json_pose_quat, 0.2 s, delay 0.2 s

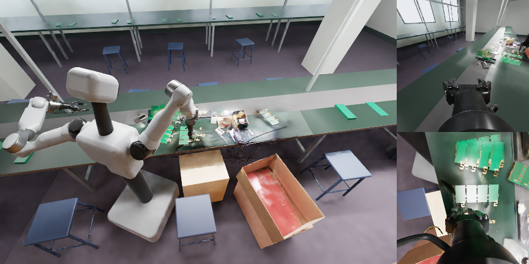R 403 -299 42, 0 0 -100, 94 33 0, 24. L 298 568 188, 72 -40 -57, -49 -87 -1, 88. Camera -377 -656 1115, 61 23 -76, 35 -94 0
{"right": {"position": [0.403, -0.299, 0.042], "rotation": [0.001, 0.577, 0.817, 0.002], "gripper": 0.024}, "left": {"position": [0.298, 0.568, 0.188], "rotation": [0.113, 0.856, -0.225, 0.451], "gripper": 0.088}}

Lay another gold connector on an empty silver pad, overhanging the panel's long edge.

{"right": {"position": [0.419, -0.319, 0.028], "rotation": [-0.003, 0.566, 0.824, -0.001], "gripper": 0.025}}
